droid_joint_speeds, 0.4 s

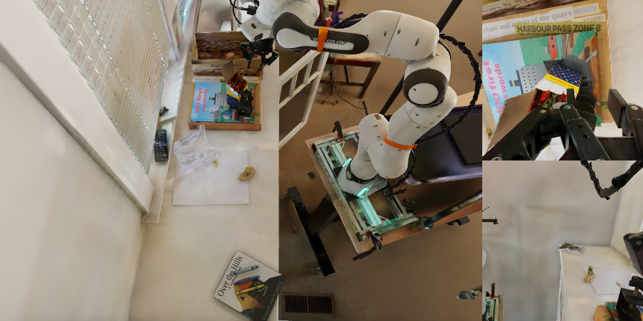R joints -7 -15 -37 -107 -4 104 -105, 365 -395 220, 16 -7 -98, -87 47 -18, 38. Camera 657 392 1080, -13 -44 -89, -96 29 0

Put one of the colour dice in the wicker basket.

[0.01, -0.13, 0.28, -0.12, -0.05, -0.10, 0.47, 0.57]
